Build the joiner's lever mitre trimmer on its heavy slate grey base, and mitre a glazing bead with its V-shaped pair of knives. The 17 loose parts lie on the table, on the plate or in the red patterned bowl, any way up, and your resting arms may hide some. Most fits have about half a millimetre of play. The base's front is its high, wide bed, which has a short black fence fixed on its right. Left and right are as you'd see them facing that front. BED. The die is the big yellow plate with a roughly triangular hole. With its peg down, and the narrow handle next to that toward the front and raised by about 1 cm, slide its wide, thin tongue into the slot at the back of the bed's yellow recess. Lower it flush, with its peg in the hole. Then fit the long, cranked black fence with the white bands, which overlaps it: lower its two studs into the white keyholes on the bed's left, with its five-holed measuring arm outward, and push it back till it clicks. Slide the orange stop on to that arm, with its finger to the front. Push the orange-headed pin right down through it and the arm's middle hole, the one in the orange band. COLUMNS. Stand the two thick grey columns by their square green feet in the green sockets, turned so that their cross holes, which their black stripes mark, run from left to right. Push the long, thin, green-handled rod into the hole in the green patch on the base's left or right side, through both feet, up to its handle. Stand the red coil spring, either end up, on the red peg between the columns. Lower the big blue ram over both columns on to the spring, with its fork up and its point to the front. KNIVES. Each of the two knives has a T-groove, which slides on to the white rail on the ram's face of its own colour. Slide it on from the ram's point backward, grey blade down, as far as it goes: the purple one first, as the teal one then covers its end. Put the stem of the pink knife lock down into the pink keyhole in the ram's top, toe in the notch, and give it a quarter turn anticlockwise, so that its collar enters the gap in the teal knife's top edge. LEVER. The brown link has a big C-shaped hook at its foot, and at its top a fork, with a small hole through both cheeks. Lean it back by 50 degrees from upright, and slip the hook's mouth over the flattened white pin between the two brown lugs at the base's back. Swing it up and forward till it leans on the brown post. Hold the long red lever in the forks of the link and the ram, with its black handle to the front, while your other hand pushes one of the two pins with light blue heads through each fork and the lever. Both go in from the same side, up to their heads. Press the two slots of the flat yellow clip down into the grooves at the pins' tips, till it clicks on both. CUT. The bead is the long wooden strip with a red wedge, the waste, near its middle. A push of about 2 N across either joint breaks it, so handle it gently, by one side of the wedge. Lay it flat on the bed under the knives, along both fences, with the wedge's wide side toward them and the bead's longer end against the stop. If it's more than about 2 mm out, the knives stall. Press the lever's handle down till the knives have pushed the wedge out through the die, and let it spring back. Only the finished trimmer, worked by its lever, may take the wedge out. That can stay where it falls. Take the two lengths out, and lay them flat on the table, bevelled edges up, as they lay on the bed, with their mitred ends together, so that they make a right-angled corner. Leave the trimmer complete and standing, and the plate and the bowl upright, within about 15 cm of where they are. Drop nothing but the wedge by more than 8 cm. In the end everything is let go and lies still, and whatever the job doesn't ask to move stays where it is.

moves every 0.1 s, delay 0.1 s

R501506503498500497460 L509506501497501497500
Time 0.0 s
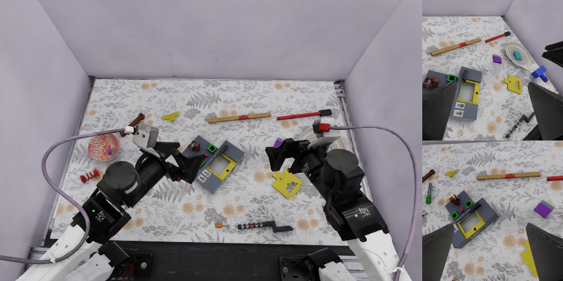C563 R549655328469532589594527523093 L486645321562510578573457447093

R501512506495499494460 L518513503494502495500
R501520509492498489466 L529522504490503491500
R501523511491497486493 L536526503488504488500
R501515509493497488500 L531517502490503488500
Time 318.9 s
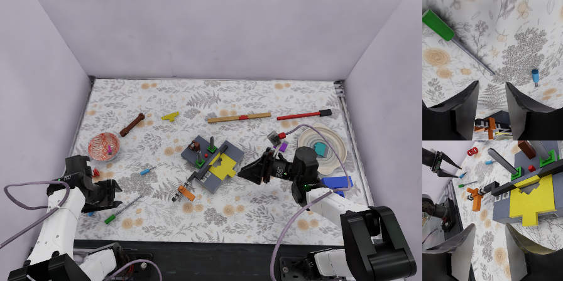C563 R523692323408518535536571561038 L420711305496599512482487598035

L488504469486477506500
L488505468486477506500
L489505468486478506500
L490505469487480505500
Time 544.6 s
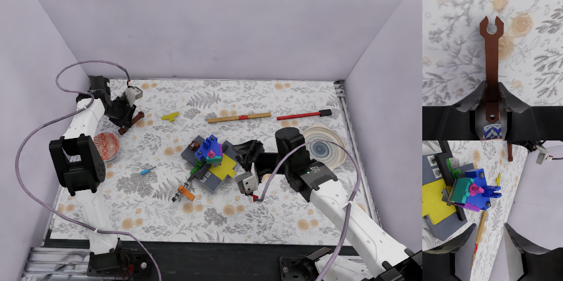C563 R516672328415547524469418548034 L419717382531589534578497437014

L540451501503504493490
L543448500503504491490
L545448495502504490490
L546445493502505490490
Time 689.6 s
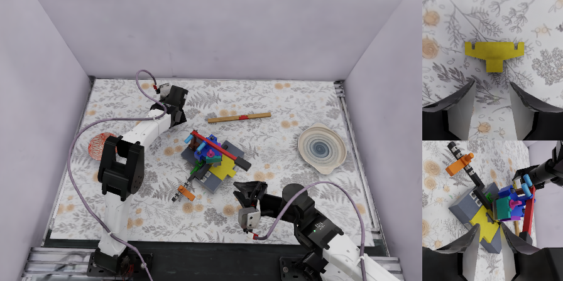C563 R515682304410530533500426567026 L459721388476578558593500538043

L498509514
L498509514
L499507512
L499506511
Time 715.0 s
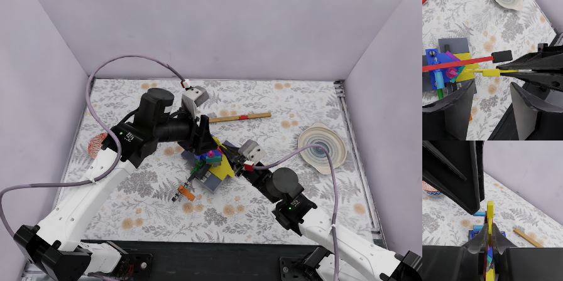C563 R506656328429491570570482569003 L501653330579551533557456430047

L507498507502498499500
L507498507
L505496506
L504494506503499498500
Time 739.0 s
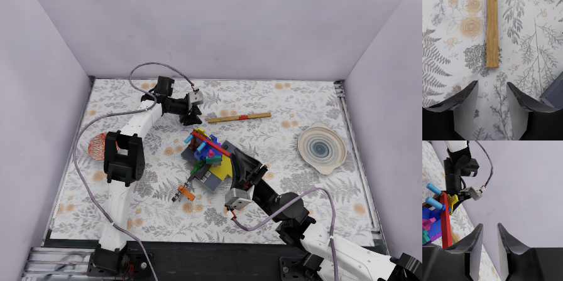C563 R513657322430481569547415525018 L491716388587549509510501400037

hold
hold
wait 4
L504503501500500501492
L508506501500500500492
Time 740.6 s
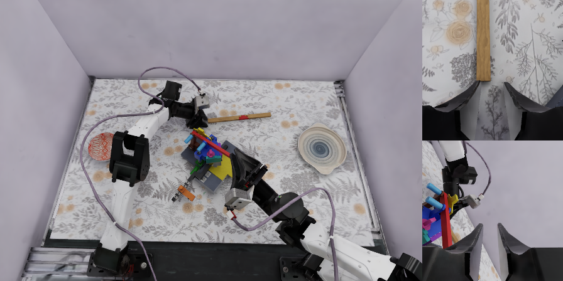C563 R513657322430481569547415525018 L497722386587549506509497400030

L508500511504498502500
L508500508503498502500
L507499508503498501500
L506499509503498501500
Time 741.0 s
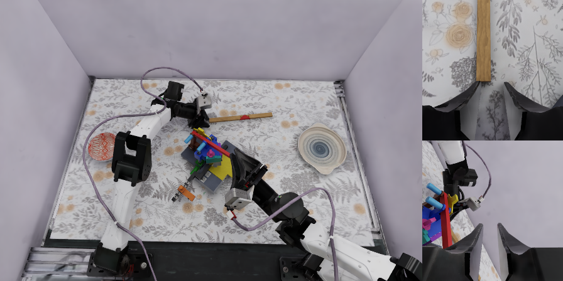C563 R513657322430481569547415525018 L499723387587549506508497400030

L504499509503498501500
L503498509503498501500
L503497509503498501500
L503497509504498501500
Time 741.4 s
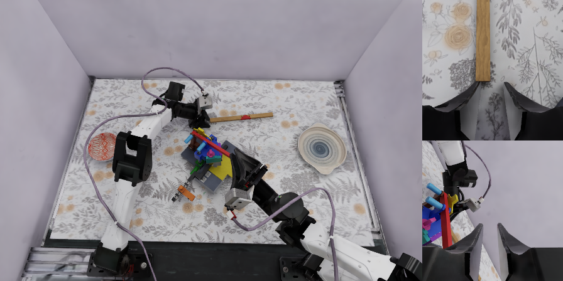C563 R513657322430481569547415525018 L499723387587549506509497400030

L503497508503498501500
L502497506503499501500
L501498504
L500498503
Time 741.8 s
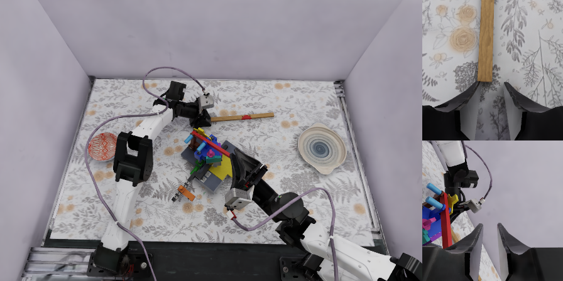C563 R513657322430481569547415525018 L500723388587549508510499400030

hold
hold
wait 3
L496501500500500500506
L493500500500499500506
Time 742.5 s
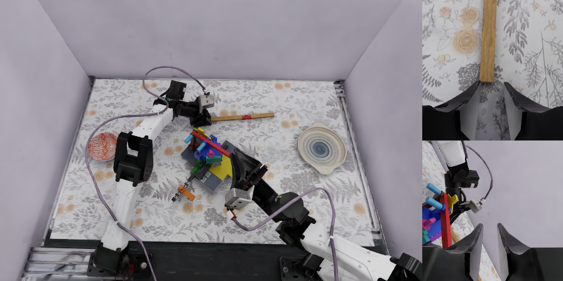C563 R513657322430481569547415525018 L500722389587549509510501401030

L493500501500500499500
L494500501501502498500
L494499502501503497500
L494498503502503495500
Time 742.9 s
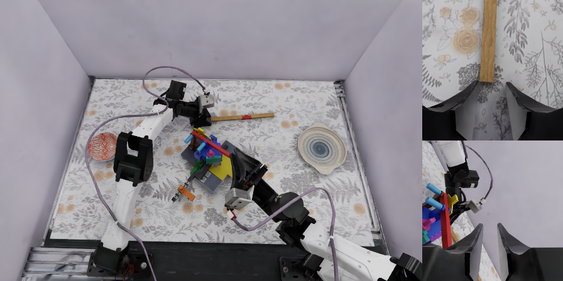C563 R513657322430481569547415525018 L500722389587549509510501401035

L493497502502504494500
L493496501502505494500
L496496500502505494500
L500497499501504495500
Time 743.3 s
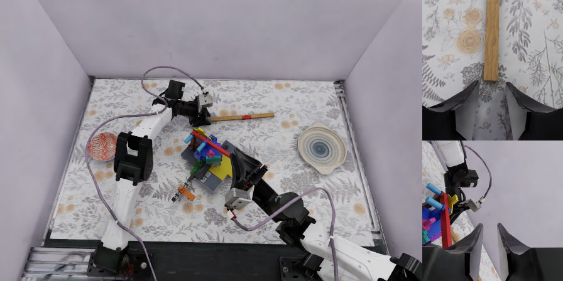C563 R513657322430481569547415525018 L500722391588547509508503400035

L501498496500503496500
L502497497500503497500
L504497497500503497500
L506498497500503497500
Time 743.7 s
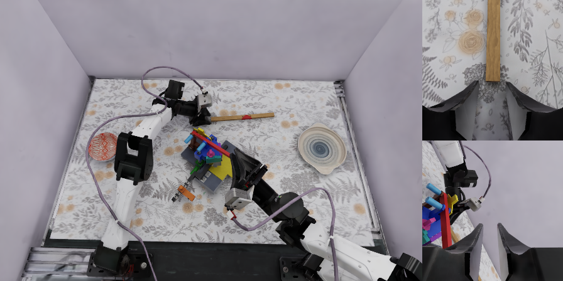C563 R513657322430481569547415525018 L500722391589546508508503400035

L507498496499502497500
L507498497499502497500
L508497497500502497500
L509498497499502497500
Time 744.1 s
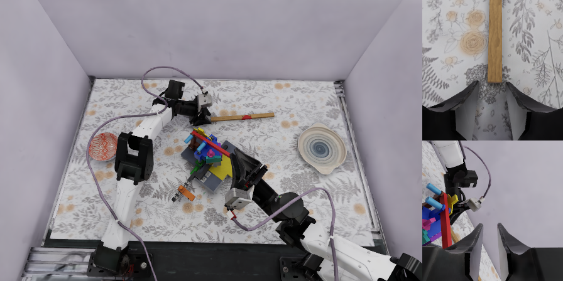C563 R513657322430481569547415525018 L500723392589545509508504400035

L509498497499502498500
L508498497499502498500
L507498497499502498500
L504498496498501498500
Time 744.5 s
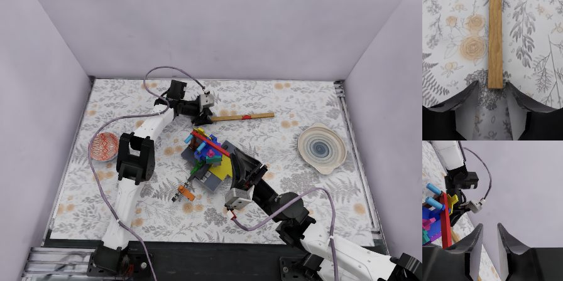C563 R513657322430481569547415525018 L502723392589545508507505400035

L503498496498501498500
L502499496498501498500
L502498496
L502498496
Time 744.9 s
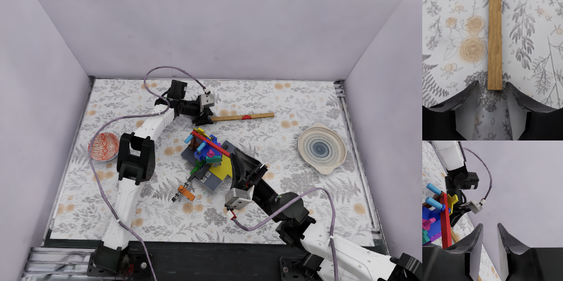C563 R513657322430481569547415525018 L503723392589545508507504400035

L502499496
L502499496
L501500497
L501500497
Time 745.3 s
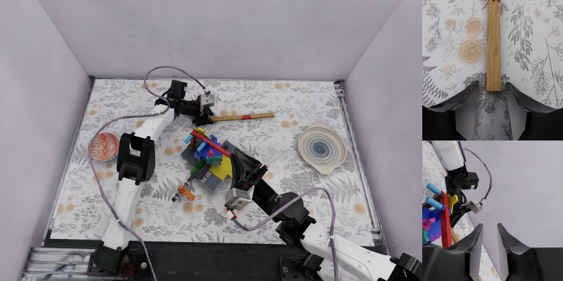C563 R513657322430481569547415525018 L503722391590544507506503400035

L500498499
L500498499
L500498500
L500498500
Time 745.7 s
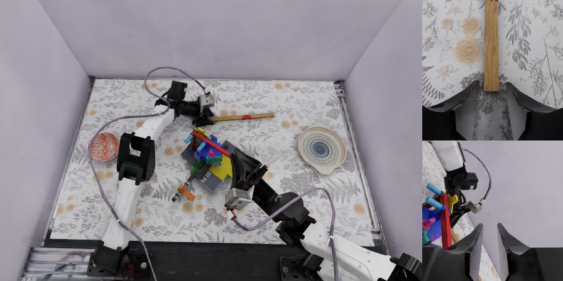C563 R513657322430481569547415525018 L503723391590543506506503400035

L500498500
L500498500
L500498500
L500498500
L500498500
L500498500
L500498500
L500498500
L500498500
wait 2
L500498500500500501475
L499498500500500501475
L499497501500500500481
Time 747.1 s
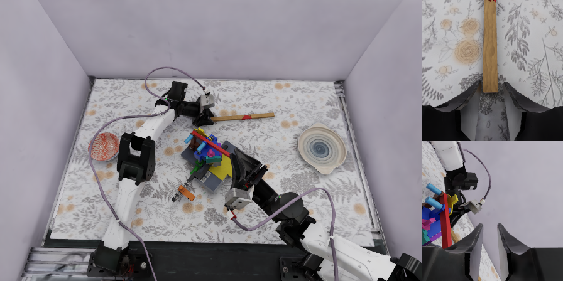C563 R513657322430481569547415525018 L504723390590543506505502400024

L498497503501499500494
L498497503501499500494
L498497503501499500494
L498497503
L498497503501499500504
L498497503
L498497502
L499498502501500500490
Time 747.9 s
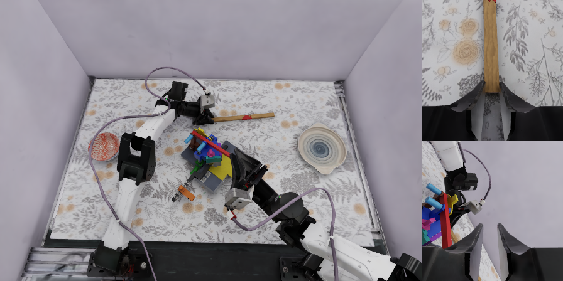C563 R513657322430481569547415525018 L504723390590543506505502400018

L500498501
L501499500500500500504
L501498500
hold
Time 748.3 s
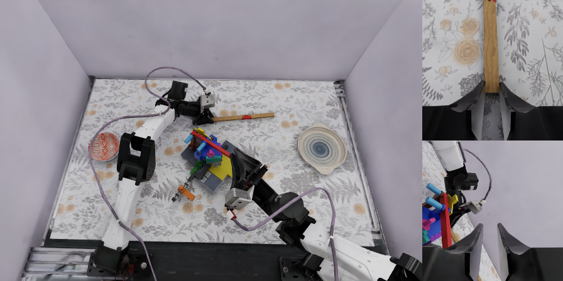C563 R513657322430481569547415525018 L504723390590544506506502400018

hold
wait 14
L500500501501500500490
hold
hold
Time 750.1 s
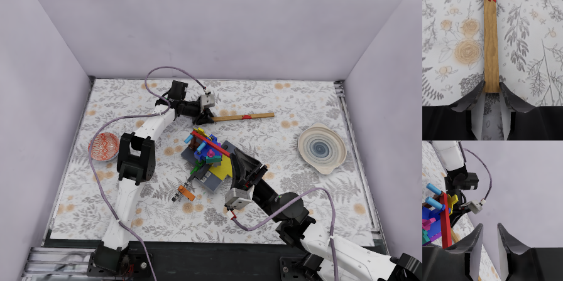C563 R513657322430481569547415525018 L504722390590544506506502400018

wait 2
L500500501
L500499500
L500497500
L500495500
L497494500
L494494501
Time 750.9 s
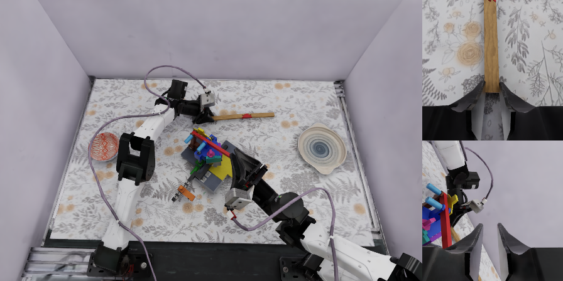C563 R513657322430481569547415525018 L504721391590544507506503400017

L494493500
L494491499
L493490499
L492490499
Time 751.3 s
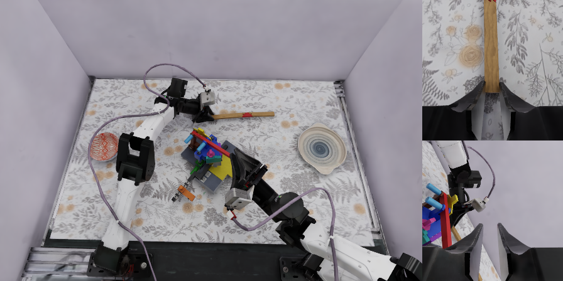C563 R513657322430481569547415525018 L504718391590544507506503400017

L493491500
L493494501
L494497501
L494499501
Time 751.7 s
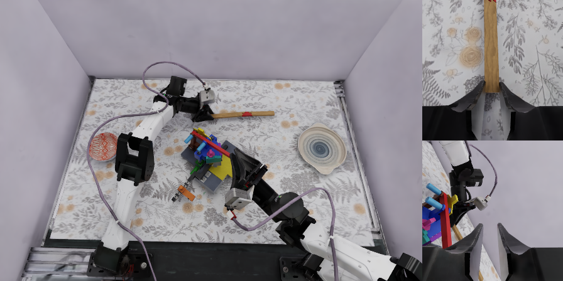C563 R513657322430481569547415525018 L503716390590544507506502400017

L494500501
L495499501
L495499502
L497499501
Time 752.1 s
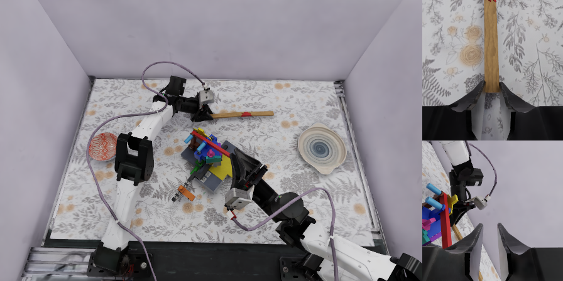C563 R513657322430481569547415525018 L502716390589544507506502400017

hold
L501502498
L502503497
L502503497
